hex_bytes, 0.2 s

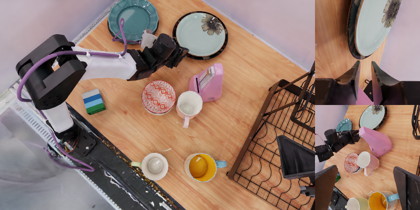R 268 405 23, 0 30 95, 80 58 -18, 86. L 94 687 383, 48 58 66, 33 -82 47, 18. Camera 763, 0 97 25, 100 0 0

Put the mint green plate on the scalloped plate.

8008008008008008000007E97FA840800800800CB8
